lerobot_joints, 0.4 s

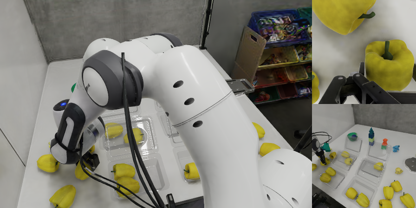R joints 28 51 7 -106 -12 154 -99, 484 360 38, -3 -1 -100, -59 -81 2, 75. Camera -112 214 860, 73 -19 -66, -26 -97 0
{"j1.pos": 28.4, "j2.pos": 50.5, "j3.pos": 7.5, "j4.pos": -106.5, "j5.pos": -11.9, "j6.pos": 154.5, "j7.pos": -99.3, "grip.pos": 86}

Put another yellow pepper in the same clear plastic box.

{"j1.pos": 29.3, "j2.pos": 50.5, "j3.pos": 6.4, "j4.pos": -107.0, "j5.pos": -12.3, "j6.pos": 156.7, "j7.pos": -99.3, "grip.pos": 39}
